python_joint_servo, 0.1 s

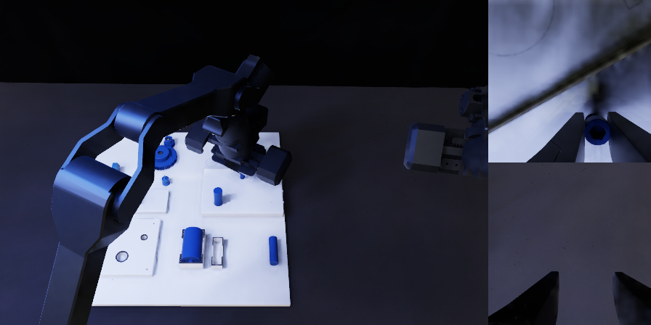R joints -8 67 57 -36 1 1, 332 -301 212, 69 -11 -71, -16 -99 0, 27. L joints -28 130 105 -52 0 0, 436 23 42, 21 -11 -97, -46 -89 0, 9. Camera -117 2 705, 65 2 -76, 2 -100 0
right.servo_j([-0.147, 1.164, 0.999, -0.627, 0.012, 0.009])
right.gripper.move(0.027)
left.servo_j([-0.482, 2.266, 1.837, -0.906, -0.001, 0.001])
left.gripper.move(0.009)

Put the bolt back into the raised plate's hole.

right.gripper.move(0.028)
left.servo_j([-0.479, 2.223, 1.720, -0.778, 0.004, 0.002])
left.gripper.move(0.003)
